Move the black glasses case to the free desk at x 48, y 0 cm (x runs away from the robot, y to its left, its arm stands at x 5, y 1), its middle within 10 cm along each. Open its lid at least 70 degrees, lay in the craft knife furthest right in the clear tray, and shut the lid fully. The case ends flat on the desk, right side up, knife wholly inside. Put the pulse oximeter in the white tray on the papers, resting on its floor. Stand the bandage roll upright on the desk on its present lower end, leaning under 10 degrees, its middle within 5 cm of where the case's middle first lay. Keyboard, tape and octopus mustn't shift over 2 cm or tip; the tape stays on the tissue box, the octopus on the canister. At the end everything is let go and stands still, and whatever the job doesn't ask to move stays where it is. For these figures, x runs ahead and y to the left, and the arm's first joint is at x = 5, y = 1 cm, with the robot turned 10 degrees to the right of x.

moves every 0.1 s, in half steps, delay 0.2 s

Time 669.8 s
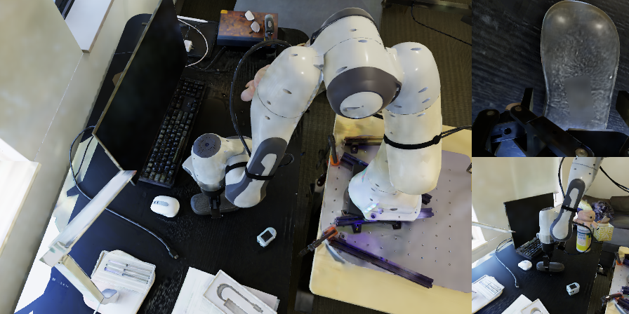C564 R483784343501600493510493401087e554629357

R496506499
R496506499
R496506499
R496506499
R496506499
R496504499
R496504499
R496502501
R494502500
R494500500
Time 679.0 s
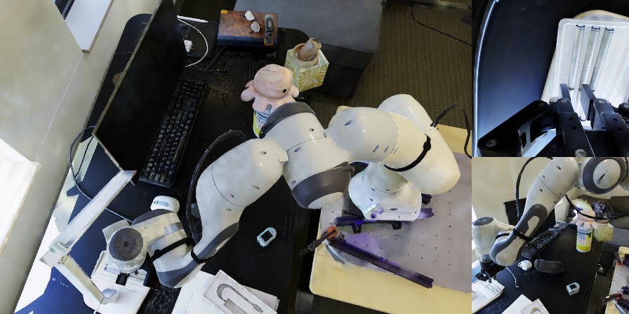C564 R419779294476597505475499403015e534661326

R499504497
hold
R504496501
R506498502
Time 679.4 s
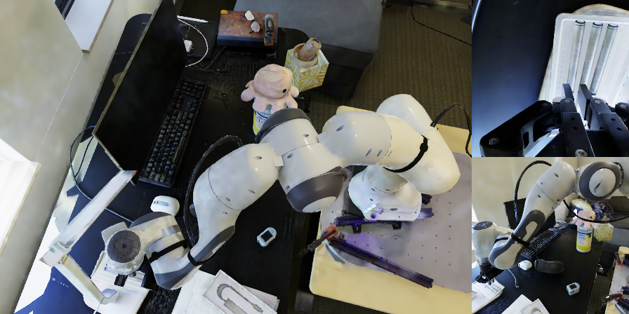C564 R418782293475597504476498403012e532665326

R504498501
hold
hold
hold
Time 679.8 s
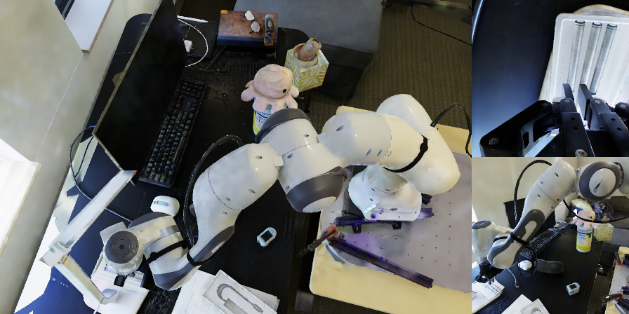C564 R418782293477597505476499403012e532665326

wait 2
R502506501
R504510501
R506514502
R506514502
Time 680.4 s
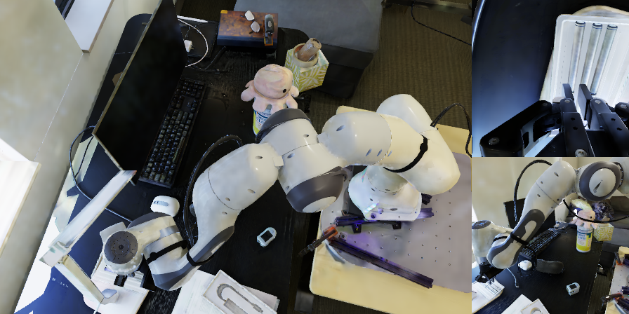C564 R418782294477597505475500403012e532665326

R506514502500500500500
R506514502
R506514502500500500500
R506514502
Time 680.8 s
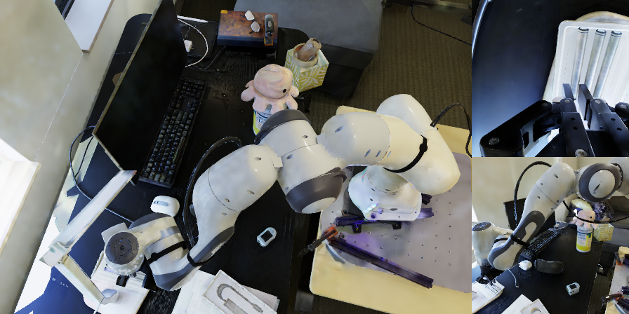C564 R419784294479598506475500403012e532666325

R504510501
R502504501
hold
hold
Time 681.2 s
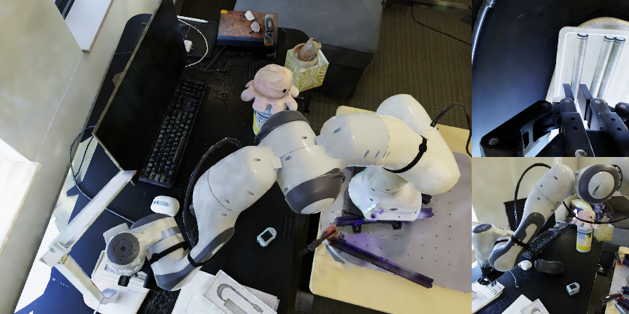C564 R420786294479598506475501403012e532667325

hold
R500500500500500500487
R502500501500500500487
R502500501500500500490
R502500501500500500491
